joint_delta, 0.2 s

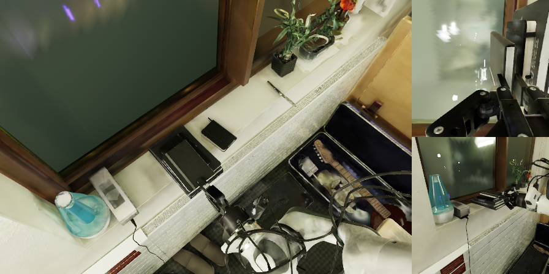R joints 33 2 -11 -140 -150 123 72, 633 163 80, 100 -5 1, 0 -3 -100, 14. Camera 410 350 944, 34 -30 -89, -67 -74 0

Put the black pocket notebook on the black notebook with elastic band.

R489493489480454481546486
